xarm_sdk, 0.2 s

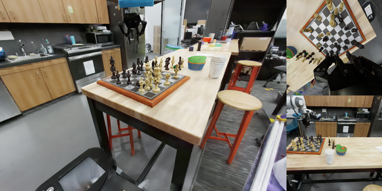R 695 -3 206, 4 -6 -100, 52 86 -3, 39. Camera 156 423 273, 65 -58 -49, -68 -74 -2
arm.set_servo_cartesian([695.3, -2.7, 205.9, -178.3, 3.6, 149.0])
arm.set_gripper_position(372)

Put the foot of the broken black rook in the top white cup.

arm.set_servo_cartesian([725.3, 12.2, 173.8, -178.4, 7.1, 136.5])
arm.set_gripper_position(375)
